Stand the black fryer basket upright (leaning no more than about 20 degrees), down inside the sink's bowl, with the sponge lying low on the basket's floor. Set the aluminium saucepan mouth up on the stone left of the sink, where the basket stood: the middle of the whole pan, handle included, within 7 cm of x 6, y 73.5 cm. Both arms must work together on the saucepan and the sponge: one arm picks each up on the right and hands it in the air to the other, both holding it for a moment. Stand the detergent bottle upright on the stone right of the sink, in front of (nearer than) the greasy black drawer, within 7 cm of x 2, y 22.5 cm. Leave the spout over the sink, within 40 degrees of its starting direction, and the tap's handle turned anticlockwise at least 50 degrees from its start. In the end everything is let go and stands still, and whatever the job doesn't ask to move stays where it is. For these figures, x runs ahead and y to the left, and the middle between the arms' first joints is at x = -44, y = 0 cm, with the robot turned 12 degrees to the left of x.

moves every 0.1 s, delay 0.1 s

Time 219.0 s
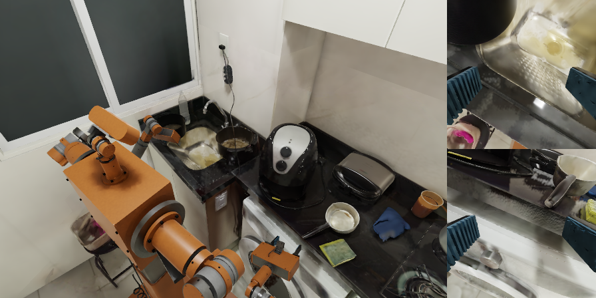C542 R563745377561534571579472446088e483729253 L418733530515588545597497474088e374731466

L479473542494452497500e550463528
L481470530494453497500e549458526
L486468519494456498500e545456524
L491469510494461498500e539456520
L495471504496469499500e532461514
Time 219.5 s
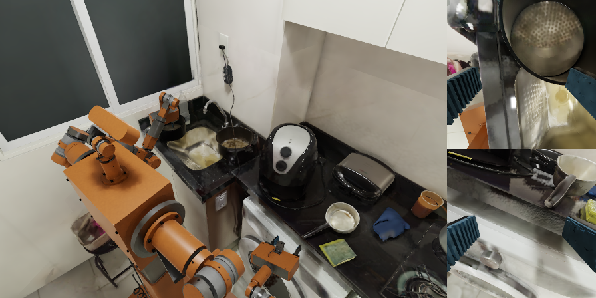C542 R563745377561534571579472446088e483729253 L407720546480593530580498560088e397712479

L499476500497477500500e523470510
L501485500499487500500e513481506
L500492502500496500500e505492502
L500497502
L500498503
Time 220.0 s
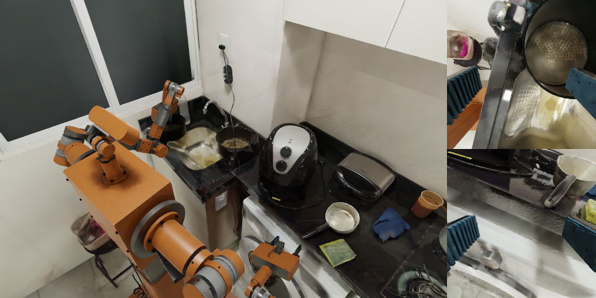C542 R563745377561534571579472446088e483729253 L406713546472594519559501581088e406701483

L500498503
L500497502
L500497502
L500498502
hold
hold
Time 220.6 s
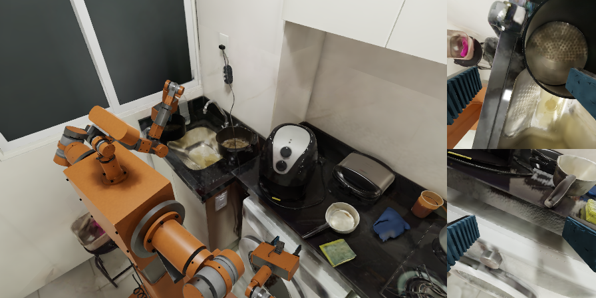C542 R563745377561534571579472446088e483729253 L406713546472594519558501581088e407701483

hold
L499506503501497499500e501501498
L497521508501488499500e505502493
L495539511499479499500e510502489
L495549509499477500500e511501487
L497547503499481501500e510502487
L499533499499489501500e507501491
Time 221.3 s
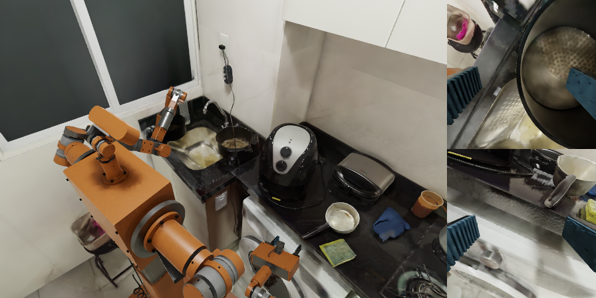C542 R563745377561534571579472446088e483729253 L403729551468594511531499595088e410701479

L500513499499496500500e503500496
L500502500
hold
hold
hold
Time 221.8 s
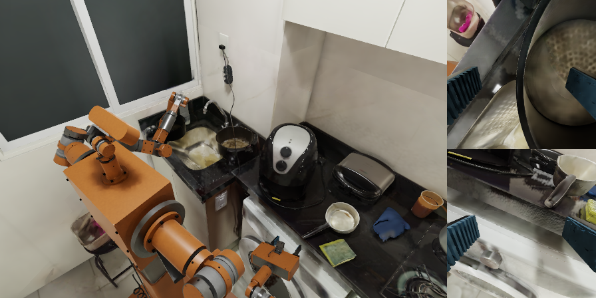C542 R563745377561534571579472446088e483729253 L403736550467594507525501597088e412702477

L500500500500500500460
L500500500500500500460
L500500500500500500460
L500500500500500500460
L500500500500500500460
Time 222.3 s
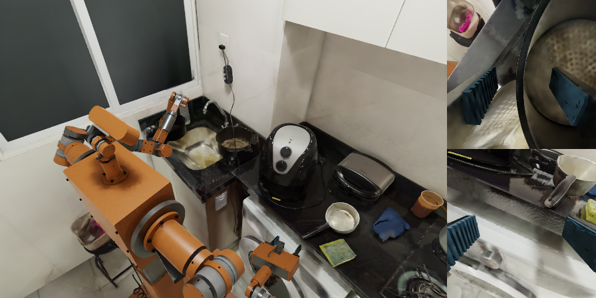C542 R563745377561534571579472446088e483729253 L403736550467594507525501597048e412702477

L501500500500500500460
L500500500500500500472
L500500500500500500484
L500500500500501500492
L500500500500501500492
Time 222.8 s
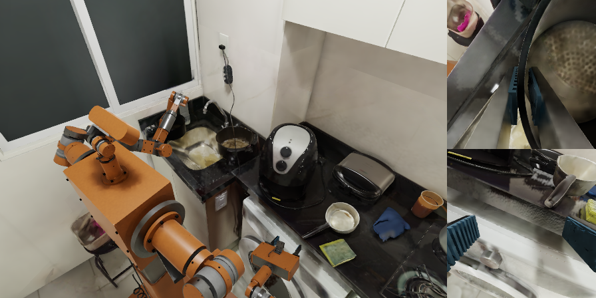C542 R563745377561534571579472446088e483729253 L403735551467594509524500597009e412701477

L500500500500500500492
hold
L502484498e504493503
L505454493e510480508
L506449493e510478509
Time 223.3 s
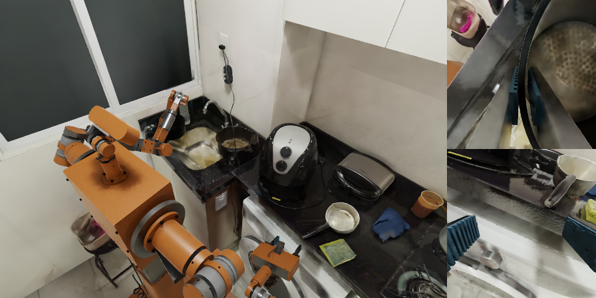C542 R563745377561534571579472446088e483729253 L404730549467594507525502597008e412700478

L505474499e505488505
L502494501
hold
hold
hold
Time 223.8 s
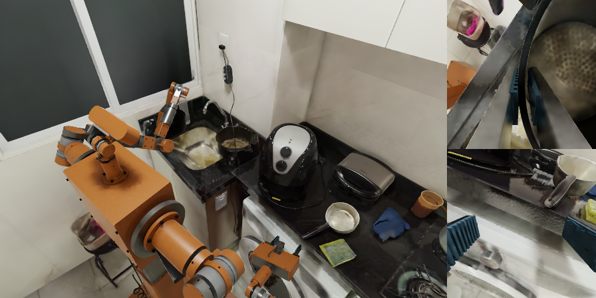C542 R563745377561534571579472446088e483729253 L406721548467594507526502597008e415695480

hold
hold
L502501499500503500493e499504498
L510504497501512499493e497512493
L520509493502523499493e496522485
L529512488502531499493e493529480
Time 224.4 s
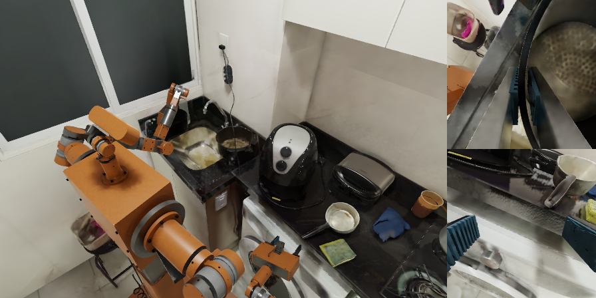C542 R563745377561534571579472446088e483729253 L408721547470594513538500592008e414699478

L536513481502536498493e491531477
L538513476502538498493e491531475
L537513472502535499493e491527475
L531510474502528499493e492522480
L519506482501518499493e495513487
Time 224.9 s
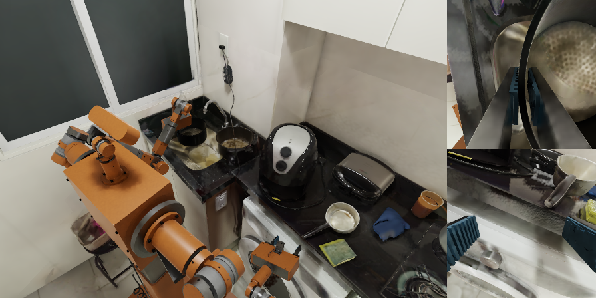C542 R563745377561534571579472446088e483729253 L428728536489594531587495548008e410713466

L506503493500507500493e498505495
hold
hold
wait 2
L502504503e499501499
L509517509501502501493e496505498
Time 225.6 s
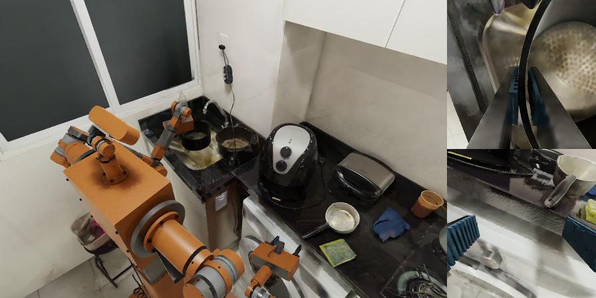C542 R563745377561534571579472446088e483729253 L432729533493594532592494538008e409716463

L516534515502504502493e492509496
L520550518502506503493e488512494
L522563516501507503493e486514494
L521571510500507502493e485514493
L517573504499507501493e485514492
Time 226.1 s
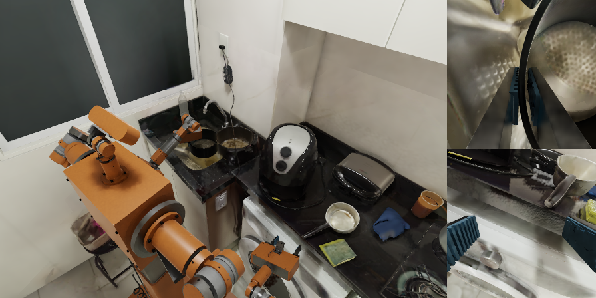C542 R563745377561534571579472446088e483729253 L443754541494593536596495529008e404721461

L511568498498506501493e487512493
L506554495498504501493e490509494
L503533496e493506497
L500512498e497502499
hold
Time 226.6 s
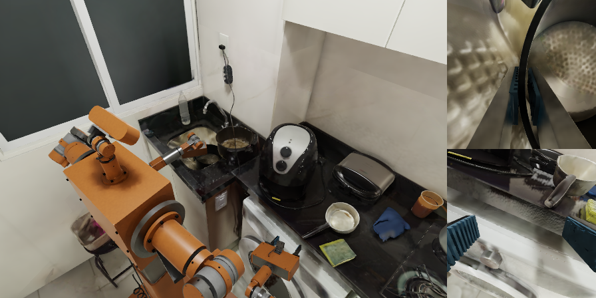C542 R563745377561534571579472446088e483729253 L448781541496594534598497521008e399726458

hold
hold
hold
L500500500500501500540
L500500500500501500540
L500500500500500500540
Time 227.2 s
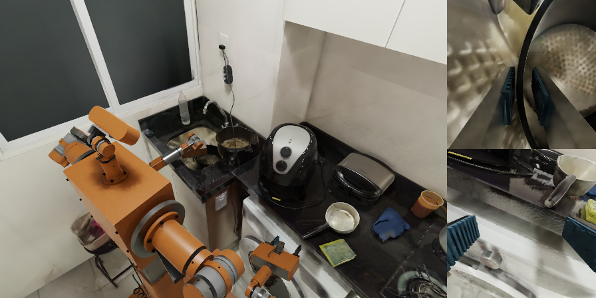C542 R563745377561534571579472446088e483729253 L448781541496594535598496521023e399726458

L500500500500500500540
L500500500500500500540
L500500500500500500535
L500500500500500500523
L500500500500500500510
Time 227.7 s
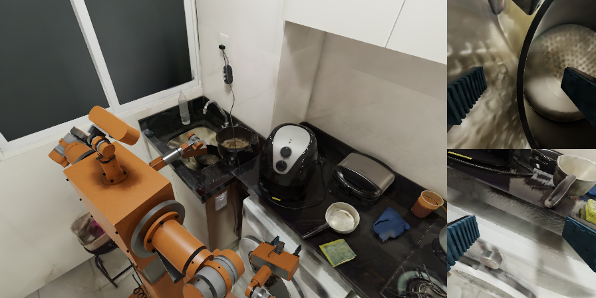C542 R563745377561534571579472446088e483729253 L448781541496594535598496521083e399726458

hold
hold
L503496497e501500499
L509484489500502500500e505498498
L516469479500503501500e510496496
L521456469500504502500e515494494
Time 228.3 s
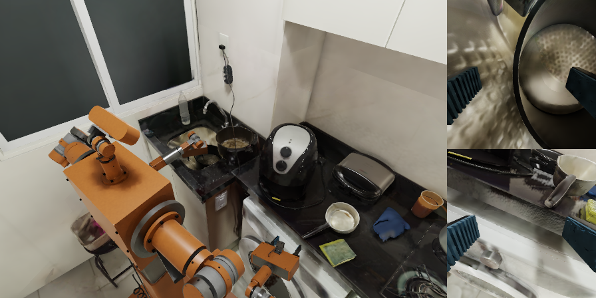C542 R563745377561534571579472446088e483729253 L450776538496594535598497520089e400725457

L523446461500505501500e518492493
L522442455499505500500e519491492
L517442451499505501500e520490491
L512443450500505500500e520490490
L508450453500505499500e517491490
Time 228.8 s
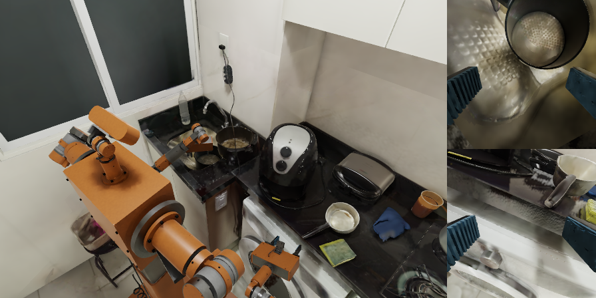C542 R563745377561534571579472446088e483729253 L459746514496594534599501512089e409721453

L503459459499504500500e515491492
L500470468499503500500e512493494
L500482482e506496496
L500493494e502499499
L500499499
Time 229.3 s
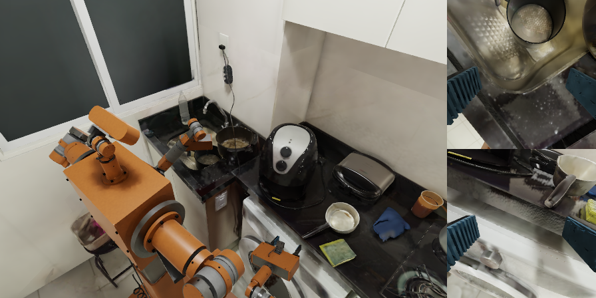C542 R563745377561534571579472446088e483729253 L461729497498594533600500506089e416718450

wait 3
Re501501501
R503499502500501501500e505502503
R506499504499502503500e511505506
R509497505499502504500e516507509
R512494505499503505500e521508511
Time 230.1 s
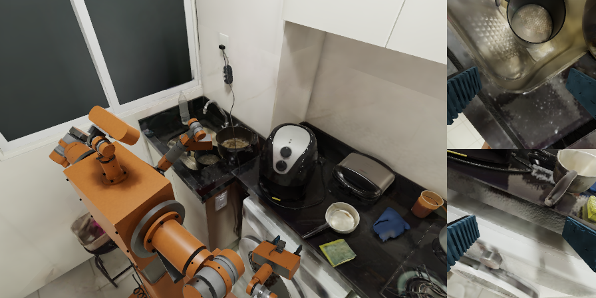C542 R565745378561537570579474444088e486731255 L461729497498594533600500506089e416717450

R515492504499505506500e525508514
R518489503499506506500e529508516
R519488501499508506500e531508518
R520486498500509506500e533506519
R521483495500510506500e535504519
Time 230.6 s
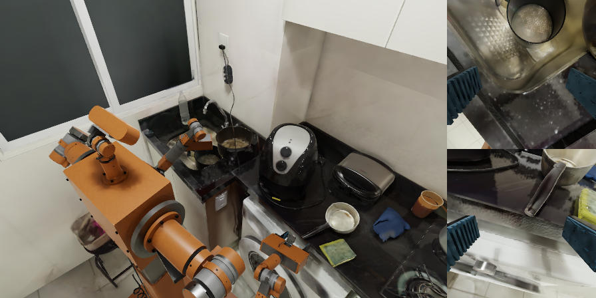C542 R574742378564547561574483435088e500735264 L461729497498594533600500506089e416717450

R522481490500513506500e536503521
R522479488501514505500e536501521
R519479486501514504500e535499520
R518478483502514504500e533497519
R516479482503515504500e531495518
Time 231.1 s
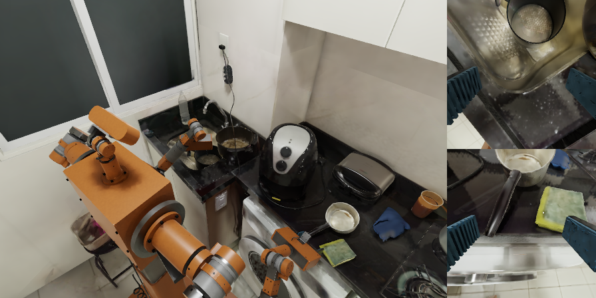C542 R584733371571555543557491418088e518735275 L461729497498594533600500506089e416717450

R513480481503515503500e529495517
R510481482503513502500e526494515
R508483484503511502500e522494513
R506487487502509502500e518495511
R504490491502507501500e513496508
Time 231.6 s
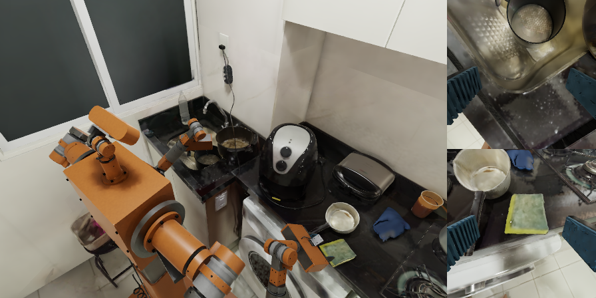C542 R590724361577558527534498406088e531733282 L461729497498594533600500506089e416717450

R503493495502504500500e507497504
R501498498e502499501
hold
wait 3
R507505503e499500499
R521517508e497500492
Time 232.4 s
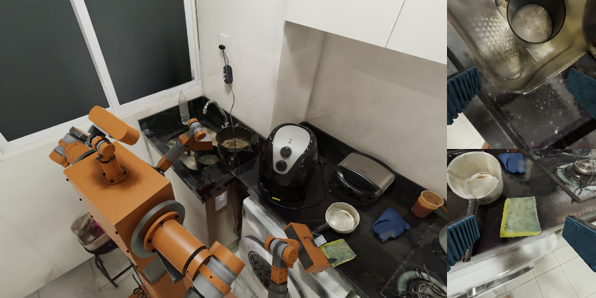C542 R592722360578558524529500404088e534732284 L461729497498594533600500506089e416717450

R530528509499499500500e495499487
R524525505e496499488
R509512500e498499494
R501502500
hold
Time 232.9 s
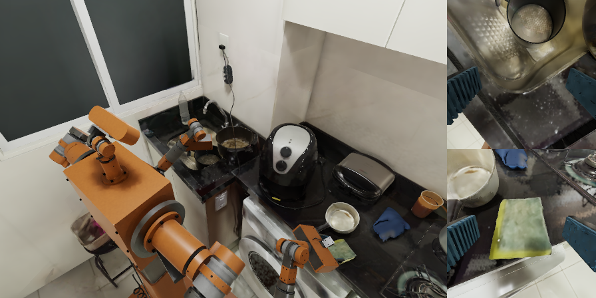C542 R602730363578558524530500405088e533731280 L461729497498594533600500506089e416717450

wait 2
R504511501e497500494
R512532504e491501488
R511536503e490501488
R504519500e494501494
R500504500
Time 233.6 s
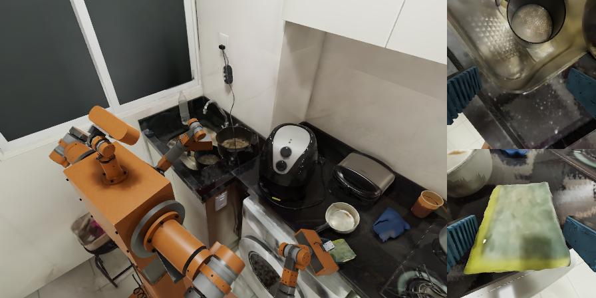C542 R605741364578558524530499405088e531732277 L461729497498594533600500506089e416717450

hold
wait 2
R500500500500500500495
R500500500500500500495
R500500500500500500490
R500500500500500500490
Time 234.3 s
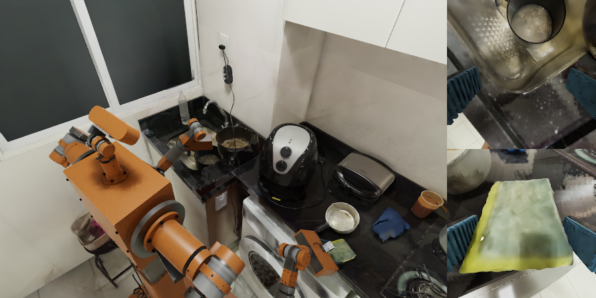C542 R605741364578558524530499405083e531732277 L461729497498594533600500506089e416717450

R500500500500500500490
R500500500500500500490
R500500500500500500490
R500500500500499500495
R496499496501499501495e497499494
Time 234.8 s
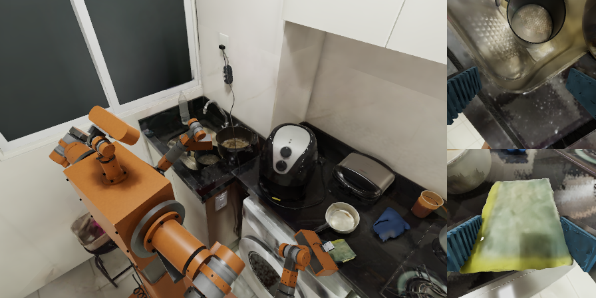C542 R605741364578558524530499405076e530732276 L461729497498594533600500506089e416717450

R486495486502497502495e488499483
R474488476502494503505e478496468
R464480467502492502500e472491458
R459473464501491500500e468485451
R457469465499490499500e470481452
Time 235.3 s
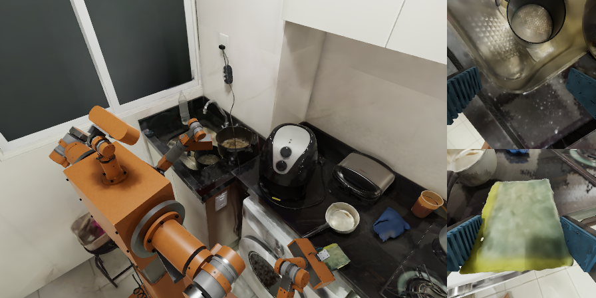C542 R592734353573560535540504408077e521729262 L461729497498594533600500506089e416717450

R458469471498489498500e473478457
R465475479497491497500e478480465
R479485488498494498500e487486479
R493494496e495494491
R499499498
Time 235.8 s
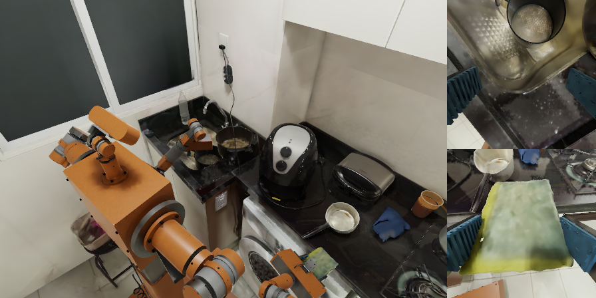C542 R575721342568558544554500416077e510721245 L461729497498594533600500506089e416717450

R499500500
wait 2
R498501504e500503504
R494505513501498501500e502509511
R487510527502495503500e504514519
R479513541503492505500e507520530
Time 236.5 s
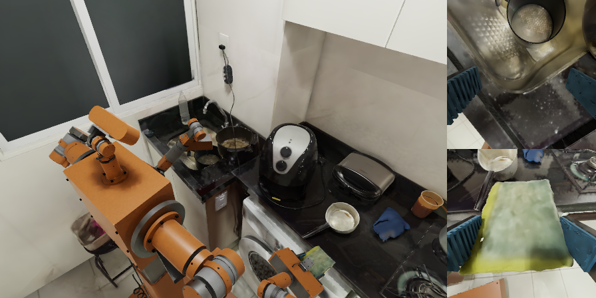C542 R573723346566559546556502417077e510723248 L461729497498594533600500506089e416717450

R473512554504489505500e510524540
R466509564503486505500e513526549
R458505573503483504500e517525558
R453498580504481502500e519521562
R446493581503479499500e522516567
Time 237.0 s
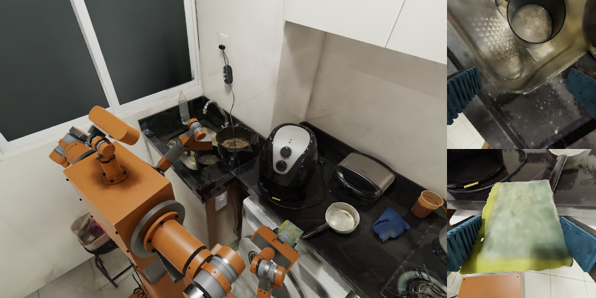C542 R554729378546562564575511435077e516734272 L461729497498594533600500506089e416717450

R441488579502477496500e523510570
R438484573501476494500e525503572
R439481565500476491500e526496572
R441482556499477488500e524490569
R446484546499479486500e523485564
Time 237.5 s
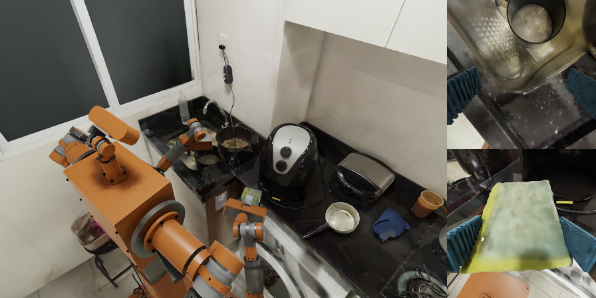C542 R520722416521558579596502473076e528737309 L461729497498594533600500506089e416717450

R452486537499482486500e520481557
R461489528498485486500e516481549
R470492521498487487500e513481539
R480494514499491491500e510485527
R489497508500495495500e506491515
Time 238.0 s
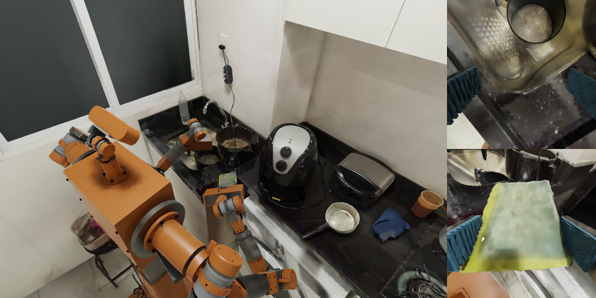C542 R499717432511556582597478502076e536729335 L461729497498594533600500506089e416717450

R496499503e502497505
hold
hold
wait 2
L504499498500501499500e501499501
L513494492500501497500e503497502
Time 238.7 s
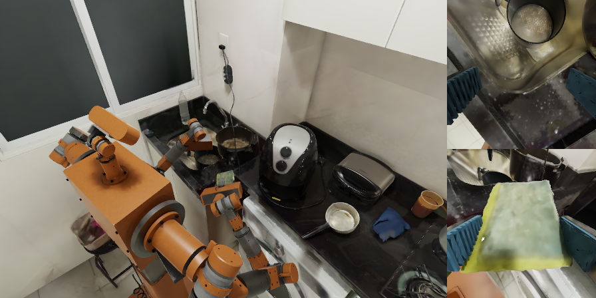C542 R497717433511556582597475505076e538727338 L461729497498594533600500506089e416717450

L523489485499501494500e507493503
L531484478499501492500e510490504
L537480470499501491500e512487505
L539477462498502491500e514484505
L537476456498501491500e515482505
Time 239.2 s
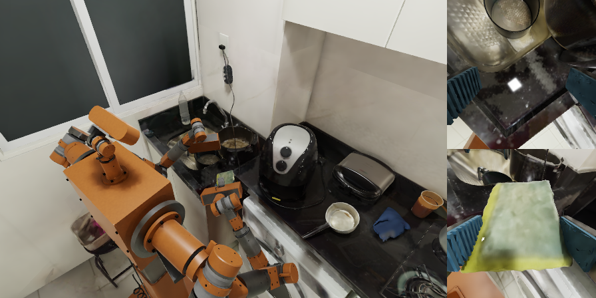C542 R497717433511556582597475505076e538727338 L476722485511594531599487505089e420712452

L534477452497501492500e515481505
L529480450497502494500e515480504
L522482449497501495500e514480504
L515486451497501497500e513481503
L509490456e512482502
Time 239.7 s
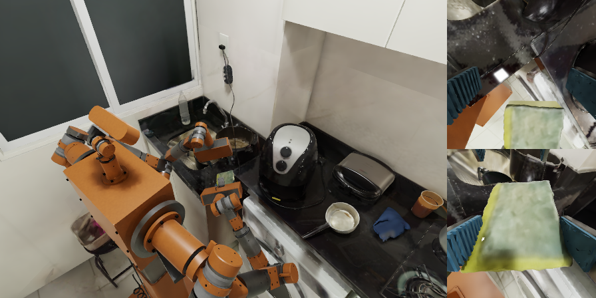C542 R497717433511556582597475505076e538727338 L492711458523594525597475505089e428702454

L504493462499500499500e510484502
L501495470e508487501
L499497479500500501500e506490500
L499499488e504493500
L500499496e501498501
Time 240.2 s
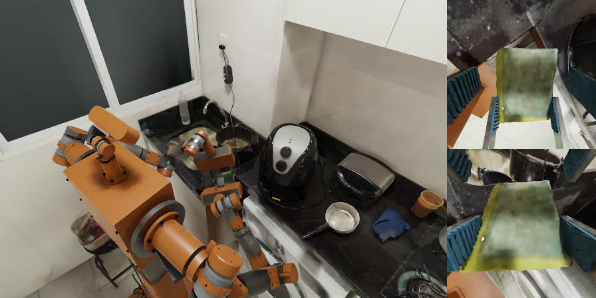C542 R497717433511556582597475505076e538727338 L494708441524594523597475505089e432695455

hold
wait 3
L504509503e496502505
L509528508e490506516
L508532510500499500500e488506518
L502516506e494503509
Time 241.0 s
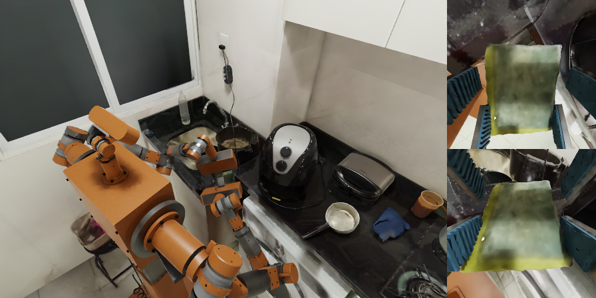C542 R497717433511556582597475505076e538727338 L497715443524594523596474505089e431696458

L499503502
hold
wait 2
L500500500500500500495
L500500500500500500495
L500500500500500501490
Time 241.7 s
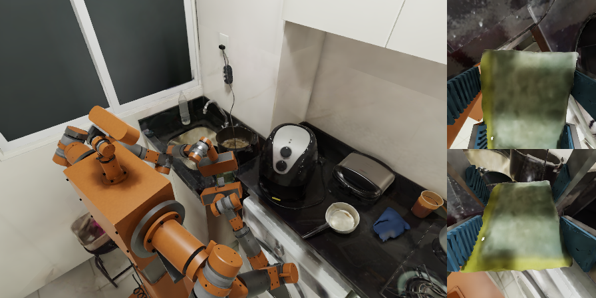C542 R497717433511556582597475505076e538727338 L497718444523594523597475506086e429697461

L500500500500500500490
L500500500500500500490
L500501500500500501490
L500500500500500500490
L500500500500500500495
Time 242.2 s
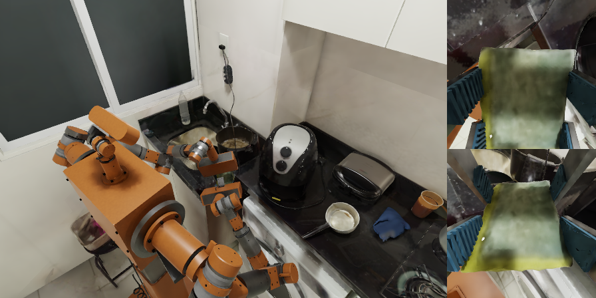C542 R497717433510556582597475505076e538727338 L497718443523594523597475506075e429697460

L500500500500500500495
L500500500500500500495
L500500500500500500505
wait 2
R500499500500500500514
R500500500500501500512
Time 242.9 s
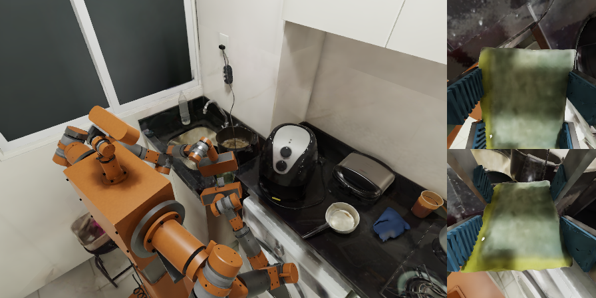C542 R497717433510556582597475505079e538727338 L497718443523594523597475506075e429697460

R500500500500500500506
hold
hold
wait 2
R498496496e496501503
R496485484e490503507
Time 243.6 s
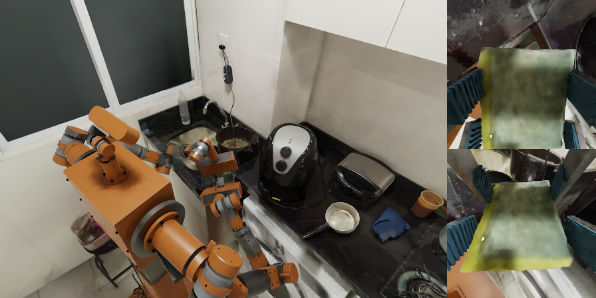C542 R497717432511557582597475505088e537727339 L497718443523594523597475506075e429697460

R493476472e483505510
R493474467e480505511
R495480468e481505510
R497488479e487503506
R499495493e495501503
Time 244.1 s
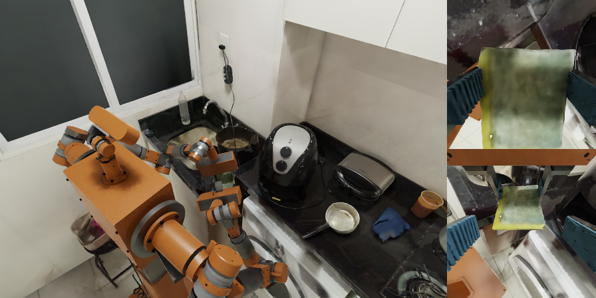C542 R495706418511556582597474505088e530729343 L497718443523594523597475506075e429697460

hold
hold
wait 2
L499501503e499501502
L497504512500501501500e495503507
L494506524500504503500e490505513
